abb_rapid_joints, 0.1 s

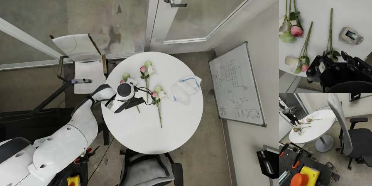R joints 17 50 15 -99 -21 146 -62, 550 353 94, -1 1 -100, -96 -29 0, 63. Camera 622 292 961, 0 7 -100, 100 -8 0
MoveAbsJ [17.3,50.1,15.5,-98.8,-21.1,146.3,-62.1], vmax, fine, tool0;
g_MoveTo 62.8;

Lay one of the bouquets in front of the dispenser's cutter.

MoveAbsJ [17.7,52.3,15.3,-95.6,-21.6,144.9,-63.6], vmax, fine, tool0;
g_MoveTo 62.9;
